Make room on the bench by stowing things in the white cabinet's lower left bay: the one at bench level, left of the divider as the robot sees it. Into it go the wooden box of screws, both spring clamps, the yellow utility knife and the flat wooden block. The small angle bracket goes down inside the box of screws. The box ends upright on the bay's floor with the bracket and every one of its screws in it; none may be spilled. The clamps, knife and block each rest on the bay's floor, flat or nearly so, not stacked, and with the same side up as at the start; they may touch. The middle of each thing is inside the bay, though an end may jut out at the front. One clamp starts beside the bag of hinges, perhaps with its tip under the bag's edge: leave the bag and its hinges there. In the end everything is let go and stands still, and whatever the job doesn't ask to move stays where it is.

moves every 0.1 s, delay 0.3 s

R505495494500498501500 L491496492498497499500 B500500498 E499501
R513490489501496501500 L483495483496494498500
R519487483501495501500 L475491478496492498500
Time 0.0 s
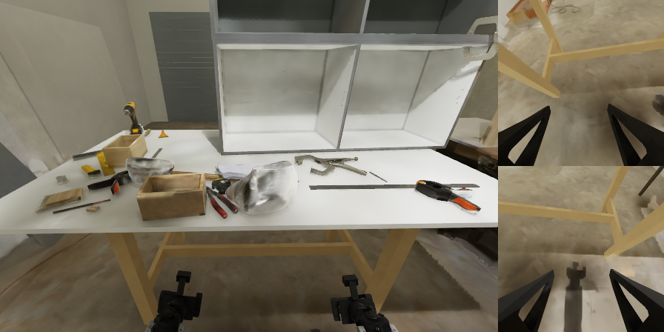C527 R589694362506565576599488502090e583659212 L443689363491562578599515499089e452659211 E500527

R526489480500496500500 L474494474495491498500
R517493487 L486498481496494498500
R514491487501496500500 L488497482497495497500
R514488484501494501500 L482494478496493497500
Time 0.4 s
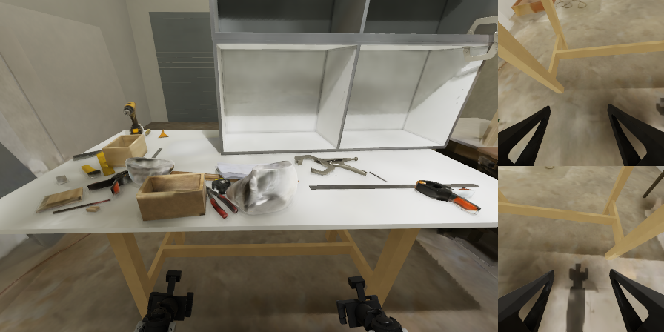C527 R592690358501564577599490507090e588658208 L435685358486565575599514506089e452659209 E500527

R514490487501496500500 L484496482497494498500
R522491485500498499500 L483497482497494498500
R517488483500495501500 L483496479495493496500
R511490488500496501500 L486496482496495498500e433487483
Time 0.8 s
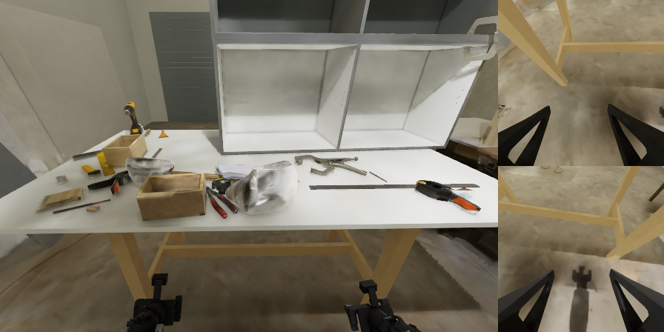C527 R597686353495563578599492514090e595656202 L427681351482569570598511514089e453658206 E500527

R520491486500497500500 L476495478495494499500e414480481
R518488484501495501500 L465491471493492499500e416476480
R512491487501496501500 L471493474494493499500e432478484
R518491486500497499500 L470491472494492498500e444479484
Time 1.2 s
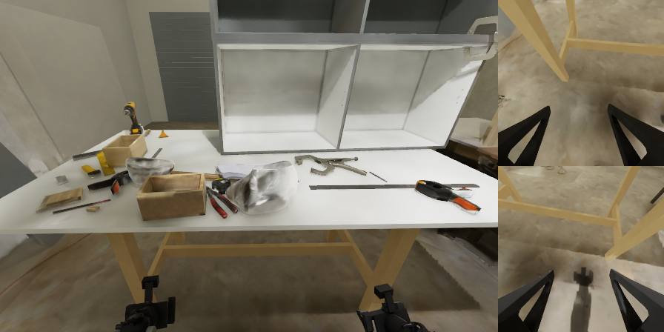C527 R603682347491563577598493518090e603653197 L425680347482571568598506520089e446657203 E500527

R514487484500495501500e527486485 L469489471494492498500e454480484
R512488488501496501500e524487488 L478492480496495499500
R519489486500497499500 L477491483497494500500
R515486484500495501500 L478490481497492497500e480489490
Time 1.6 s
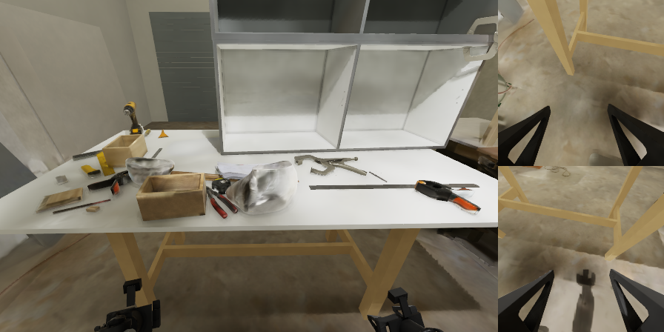C527 R607678342484562577597495524090e609650192 L415676339478576561596504529089e426651199 E500527

R510488486500496501500 L486493484497495497500e477487491
R517486485500497499500 L476488483497494500500
R515481482500495501500 L470482481497491499500
R515474478500494501500 L470478480497490496500e487492494
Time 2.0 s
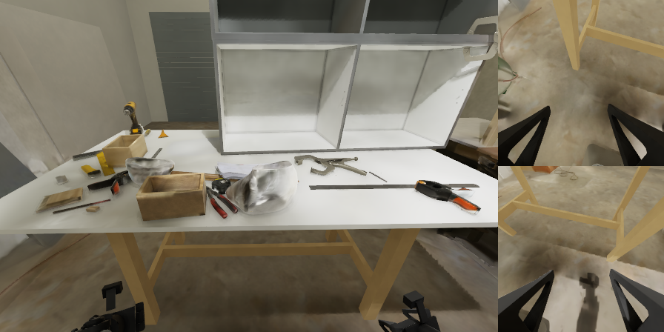C527 R612673337479561577596497529090e617645187 L407672332476580556593502537089e417647195 E500527

R521474477499495499500 L471477482497491496500e489482491
R515472477499494500500 L466474482499492498500
R509481485499496500500 L479480488497493499500
R510476485499497500500 L482480488498494498500
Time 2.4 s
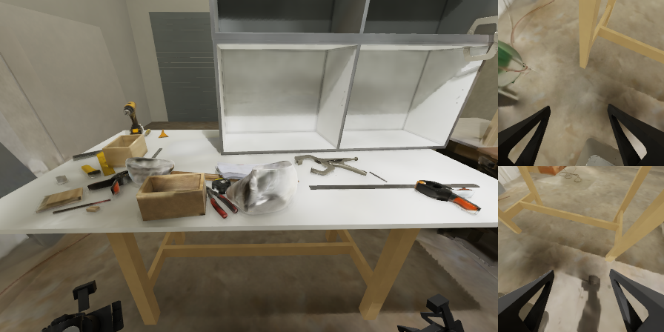C527 R618665330474560576594498534090e623639181 L395663326472582550588500548089e412643193 E500527

R506482491 L491489491497495497500
R507488494 L493491494496495499500
R509482490499498500500 L484481493498494499500
R508481491 L489482494497494498500
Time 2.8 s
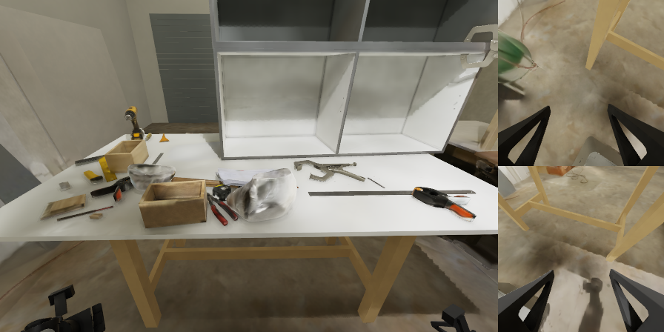C527 R618664322469560574592499539090e623634174 L383661321470582548584499555089e408641190 E500527

R514473486499498500500 L476470492500493499500
R507481490 L485480494499495499500
R505488494 L492487496497495499500
R507480491500499499500e504460494 L487481496498494499500e511472505
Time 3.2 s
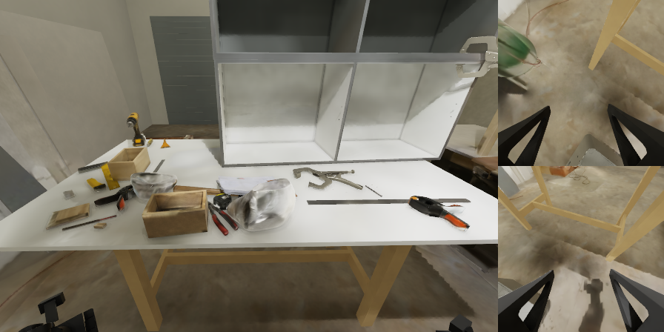C527 R621670320468560573591499541090e623633173 L378666322469584545580498559089e411644193 E500527

R505481492e503457496 L491483496496494498500e513469506
R513471487499498499500e504452492 L477467495500492500500e509465507
R507478492e498459498 L484475497498494500500e511465508
R505486496e494463501 L492485497495494499500e512466509
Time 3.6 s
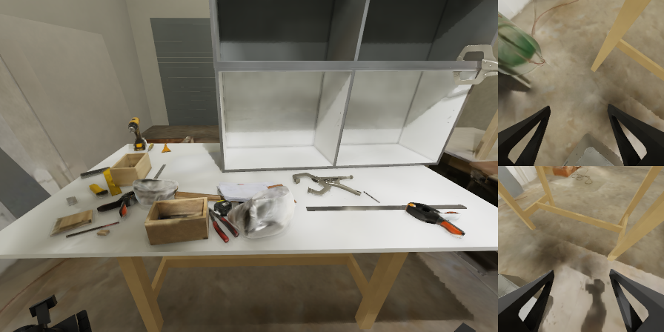C527 R623672318466560572590501543090e625630173 L374667323467584543577497564089e413644196 E500527

R506479492499499499500e496459497 L488479498497494499500e511465509
R506479493e495461499 L490481497497494498500e512466509
R506483497e494464502 L492484497495495498500e511465509
R504478491500498500500e496460498 L486475498498494499500e510464511
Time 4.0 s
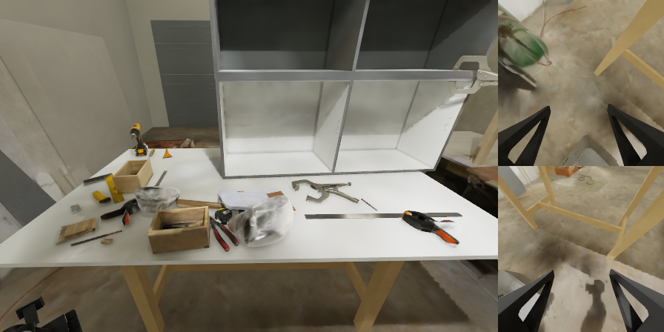C527 R621677311465561571590501544090e622629167 L364669320464584541573498568089e410646196 E500527

R506480492e494462499 L488478497496493499500e512465511
R510468489500499499500e497458495 L479466498500492500500e511465513
R505478492e495462499 L489477498498494499500e510464512
R503487495e492466503 L496487497494495497500e511464510
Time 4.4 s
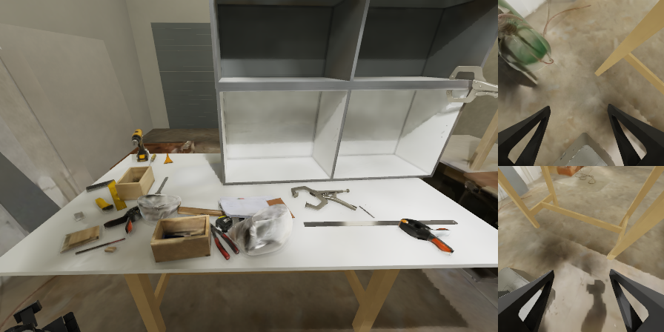C527 R629680310463561570589501546090e628627167 L365671321463584538569498572089e419646200 E500527

R505478491499499499500e494462499 L487478497497494499500e509463512
R505479493e493464501 L489480497497494498500e510464512
R505483498e493466505 L494484498496495498500e510464512
R505477493499499500500e496462501 L488476498498494498500e509463514
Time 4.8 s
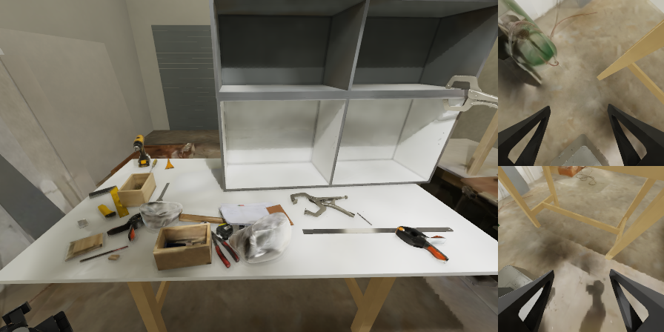C527 R627685306463562569588500547090e624627164 L357673321461585536564498577089e419648203 E500527

R505478494e494464502 L489478497496494498500e509463513
R509467489499499499500e497458497 L480467497499492500500e508462517
R505478492e495463501 L489477498495494498500e509462515
R507472487498497499500e497458497 L481467499499493499500e508462519
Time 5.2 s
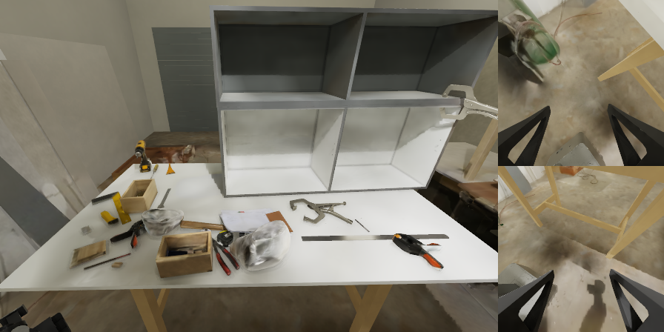C527 R630690306462563568587500549090e626629166 L354677320459585533558497581089e424651207 E500527

R506479491e495463501 L489478498497494498500e508462516
R505486496e492467505 L495485497495495497500e509462514
R507478492500499499500e495463501 L489477498497494498500e508461517
R505479493e493465502 L492480497495494496500e508461516
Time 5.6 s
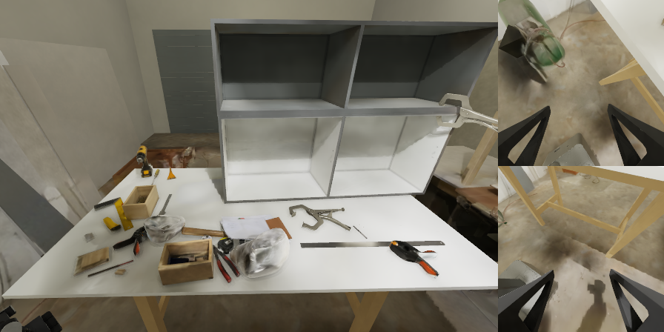C528 R631693302460564566586500552090e626629165 L346677319456585530552497585089e425652212 E500527

R510468489499498499500e499458498 L480467499499493499500e504459522
R508478492e497463503 L487476499496494497500e503458519
R510472487498497499500e499459499 L479467501498493499500e502457524
R508479491e496463503 L488476500496495497500e502457519
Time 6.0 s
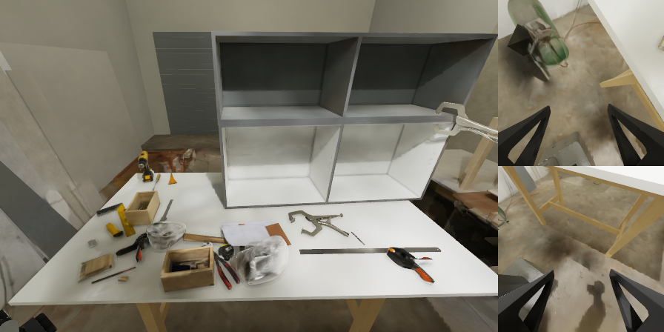C526 R634692299460564565586500552090e625624164 L344676322456586527548497588089e427648220 E500527

R511472487499497499500e500459500 L482471503496495498500e495454521
R514466482498495498500e503454497 L473466504497495499500e489451524
R519464479497493497500e509458495 L468469510498498501500e478457518
R522467479496492496500e511466495 L466472515500502503500e469463510
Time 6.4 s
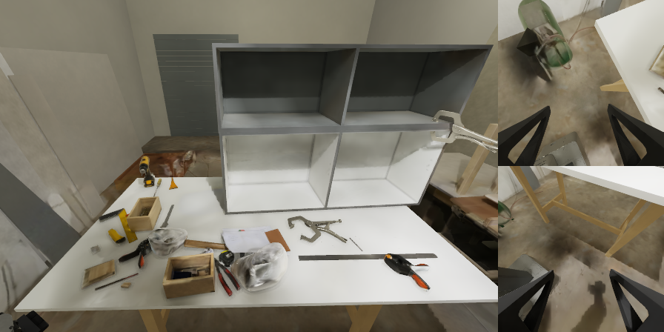C527 R634697294459566563584500555090e622626162 L334679323455586523542497591089e423650226 E500527

R513478489497495498500 L477484508500502503500
R515483490498495498500 L483503509501506505500
R514484486497492498500 L486520515501511506500
R513487488498494498500e500498499 L492523507498509504500
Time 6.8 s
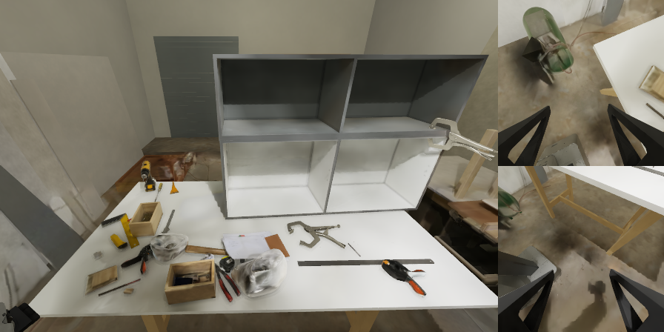C526 R640697287455569557579500562090e625625161 L322678328453585524542498591089e415648232 E500527

R514488494499496497500e494505501 L486516499499505505500e473485483
R506491497500497499500 L487512505502507505500e471483483
R504492495499496500500 L489514508501509504500
R508492497499497499500e495505503 L488513499499505504500
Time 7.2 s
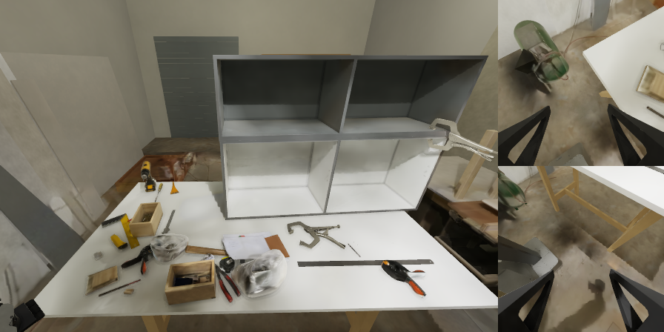C526 R646693282454573550573500568090e628621160 L319684335452582531552498585089e406643228 E500527

R508493498e490510504 L491511500500503503500
R503495502 L498512503500504502500e486489494
R500497501 L497511501500503502500e486489494
R502497500500499499500 L495509499499503502500
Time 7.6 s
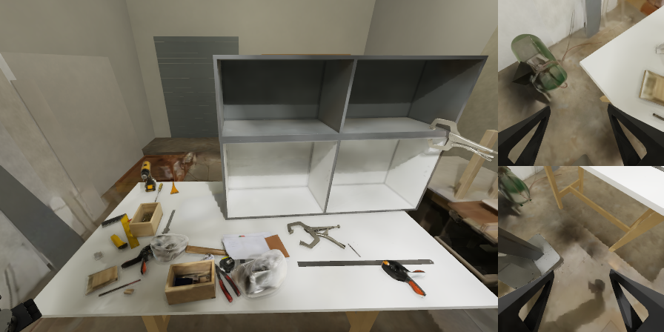C526 R647691279452574547570500571090e626623160 L314686339450578539560499580089e397638225 E500527

R503497500e490510505 L490504498500502502500
R503496500e488513506 L494507500500503502500
R502496503 L498509501500503502500
R500497502 L498507498
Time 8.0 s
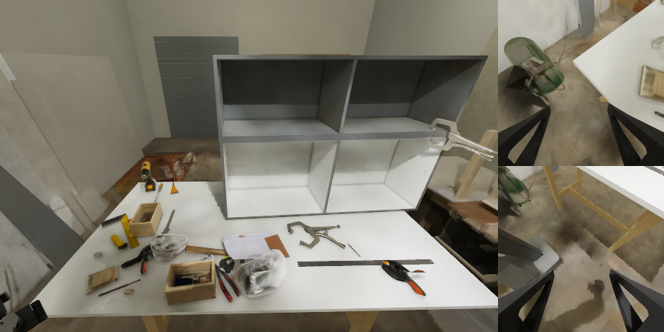C526 R647690279452574546570500572090e624626160 L314690341451576542564498577089e393635224 E500527

R501497501 L499504497
R501497501 L500503498
R502497502 L501504498
R502497502 L500503498
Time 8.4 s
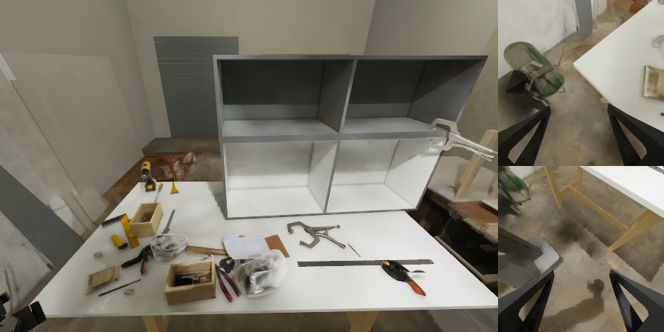C526 R648690279452574547570500571090e621628161 L313691341451575544567500574089e392634224 E500527

R501498501 L500501498
R501498501 L500500499
R501498501
hold
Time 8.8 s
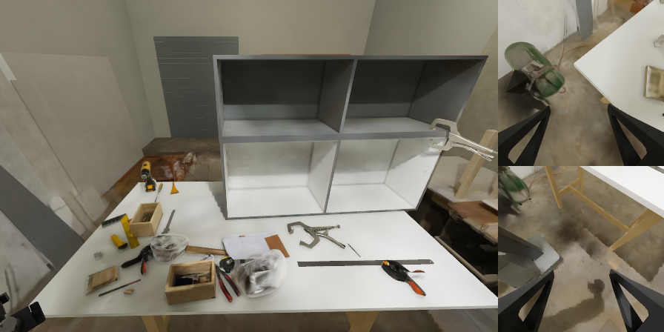C526 R648690279452574547570500572090e621628161 L312692341451575544567500575089e392634224 E500527

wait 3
B505499501
B510498501
B514497501
B518496501
B519495501
B519495501
B519495500
B519495500
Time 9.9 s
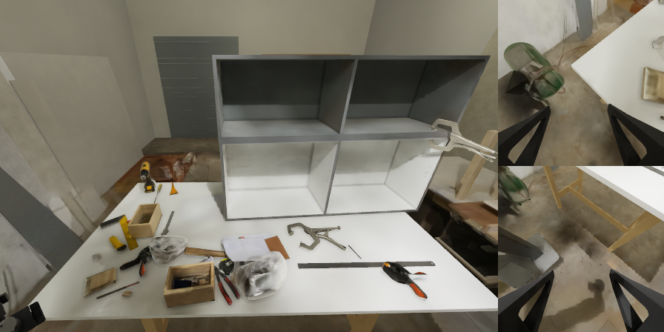C526 R649692280452574546569500572090e623630162 L312693338450575543566500575089e393636222 E500527

B519495501
B519495501
B520495501
B520495501
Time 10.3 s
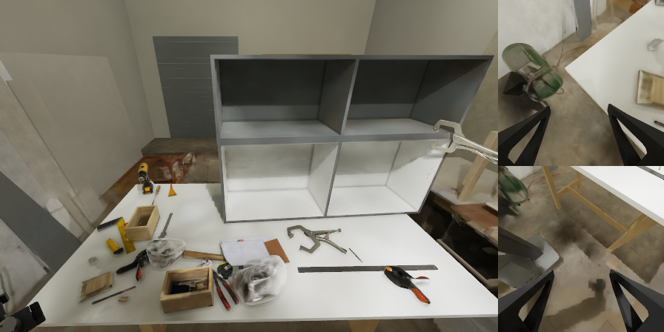C528 R649694279452574546569500572090e622632161 L312696339450575544566500575089e393638222 E500527

B520495501
B519495501
B519495502
B519495502
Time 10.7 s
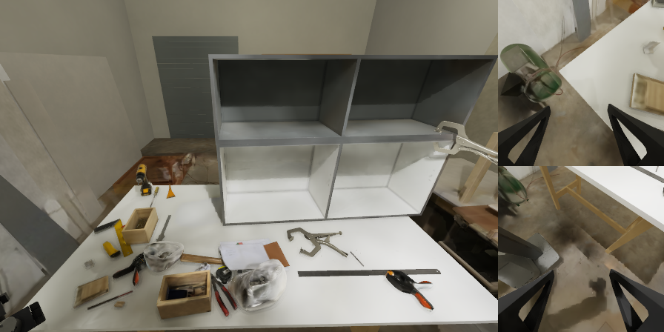C527 R650690276452574547570500571090e622629159 L314692340451575544567500574089e393635222 E500527

B519495501
B519495501
B519495501
B519495501
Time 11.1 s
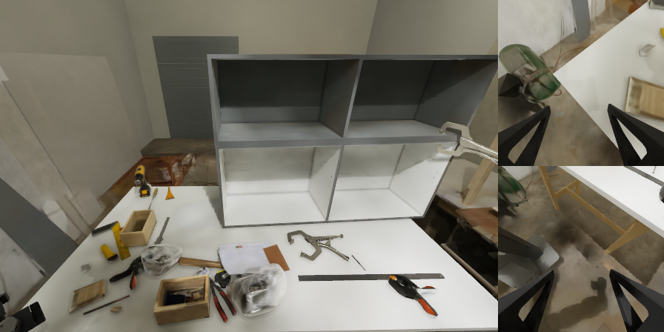C527 R650690279452574547570500572090e623628161 L314692341451575544567500575089e394634223 E500527

B520495501
B520495501
B520495502
B519495502
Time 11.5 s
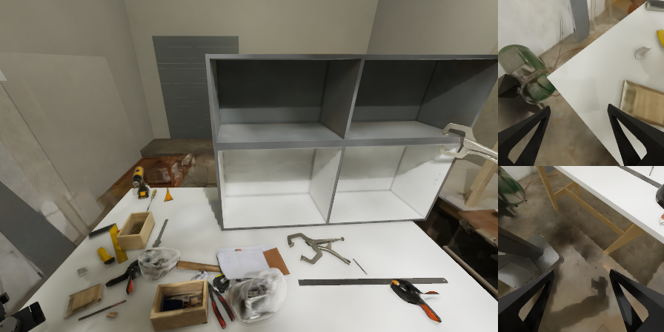C527 R651695275452574546569500572090e624634157 L315697335450575544566500575089e395640218 E500527

B519495502
B519495501
B519495501
B519495501
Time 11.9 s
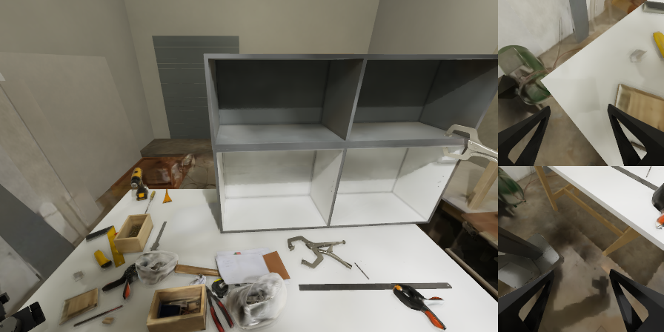C527 R646694277452574546569500572090e620633159 L310696336450575544566500575089e390638220 E500527

B519495501
B519495501
B520495501
B520495501
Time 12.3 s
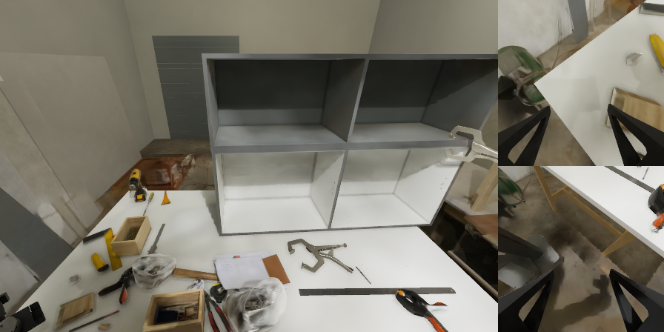C527 R650686278452574547570500572090e623625160 L314688339451575544567500575089e394630222 E500527

B520495502
B520495502
B519495501
B519495501
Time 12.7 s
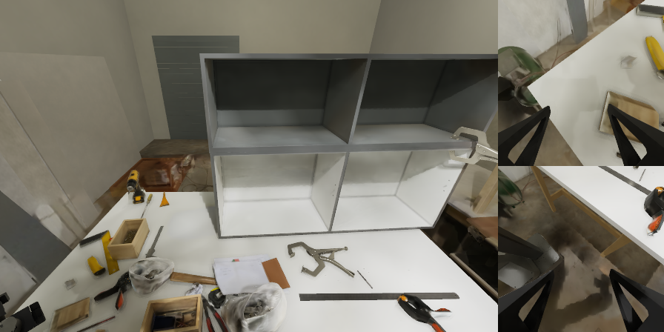C527 R650691279452574547570500572090e623630161 L314693341451575544567500575089e394636223 E500527

B519495501
B519495501
B519495501
B519495502
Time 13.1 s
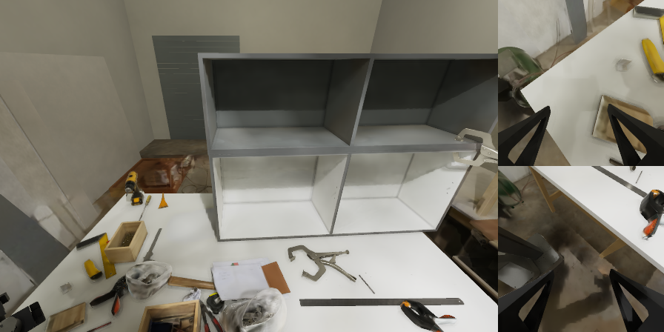C526 R653686280452574546569500572090e626625162 L316688340450575544566500575089e397630223 E500527

B519495502
B519495501
B520495501
B520495501
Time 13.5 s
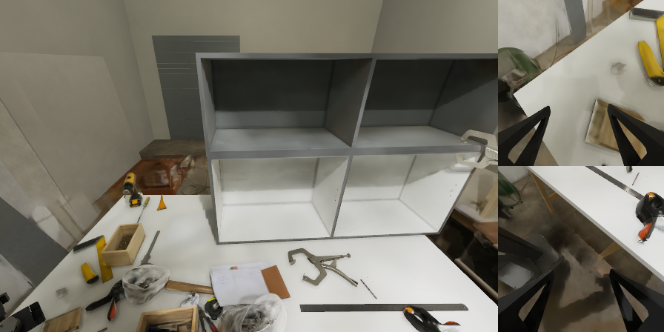C527 R651690279452574547569500572090e624628161 L315692340451575544566500575089e395634223 E500527

B520495501
B520495501
B519495501
B519496502
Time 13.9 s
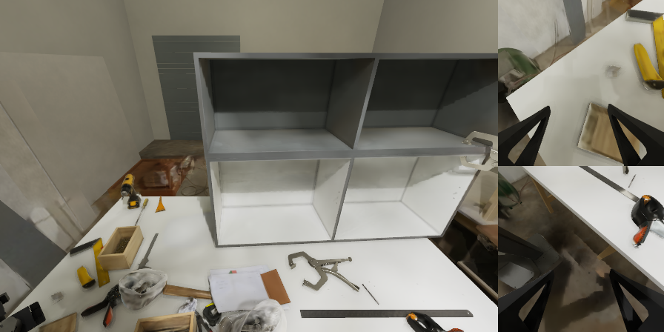C526 R648688277452574547570500571090e620627160 L313690342451575544567500574089e391633224 E500527

B519496502
B519495502
B519495501
B519495501
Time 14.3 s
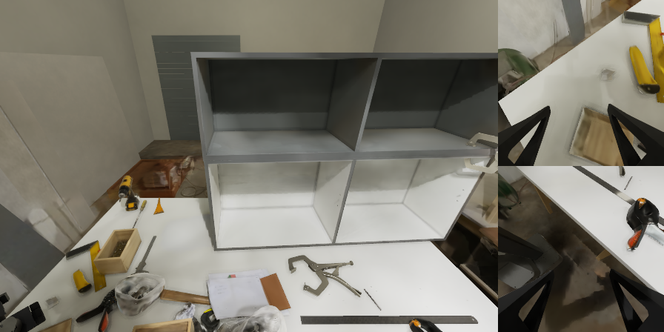C527 R647689280452574546569500572090e621628162 L311691339450575544566500575089e392633222 E500527

B519495501
B519495501
B520495501
B520495501
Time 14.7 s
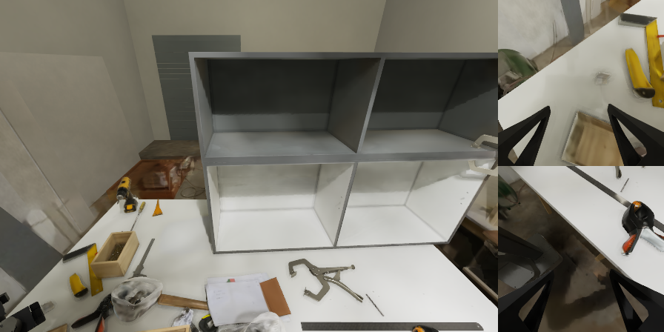C527 R650689282452574546569500573090e625628164 L314691339450575543566500575089e395633223 E500527

B520495501
B519495502
B519495502
B519495501
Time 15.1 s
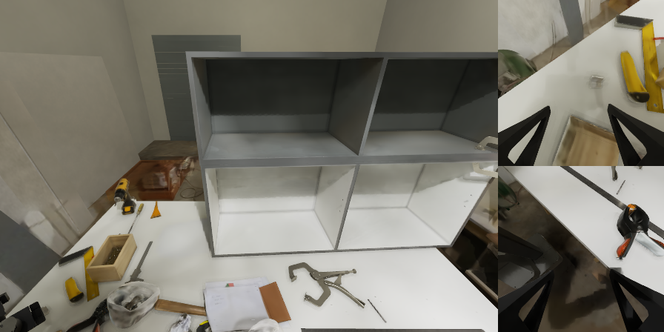C527 R649689279452574547570500572090e622628161 L313691341451575544567500575089e393634223 E500527

B519495501
B519495501
B519495501
B519495502
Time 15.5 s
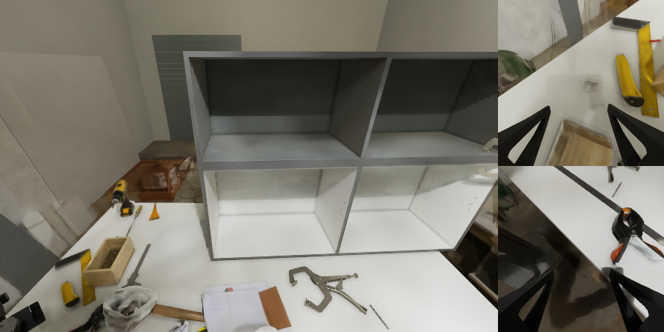C527 R649690281452574547569500572090e623629163 L313692341451575544566500575089e393635224 E500527

B520495501
B520495501
B520495501
B519495502
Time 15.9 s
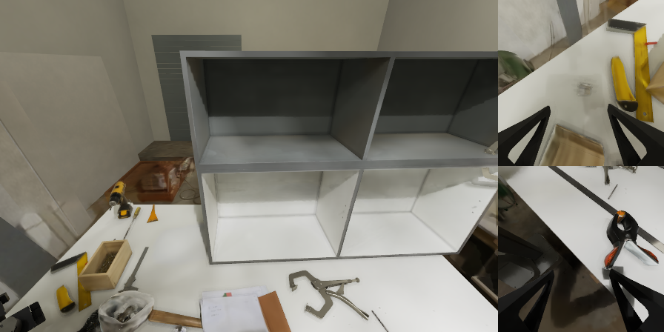C527 R649689278452574547570500572090e622628160 L313691340451575544567500575089e393633223 E500527

B519495502
B519495501
B519495501
B519495501
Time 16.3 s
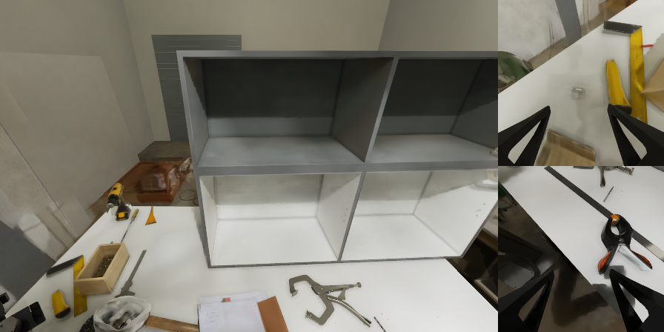C526 R646686280452574547570500572090e618625162 L310688342451575544567500574089e390630224 E500527

B519495501
B519495501
B520495501
B520495501
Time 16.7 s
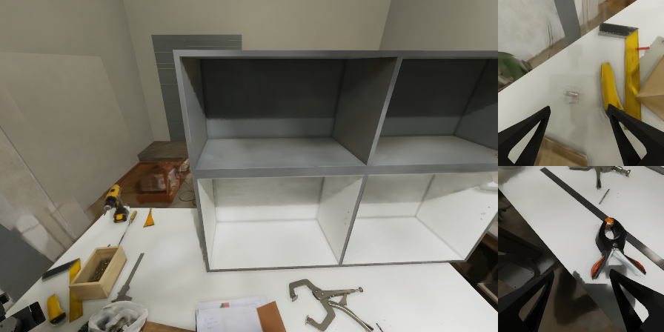C527 R647689276452574547570500571090e620628158 L312691339451575544567500574089e391633221 E500527

B520495502
B519495502
B519495501
B519495501
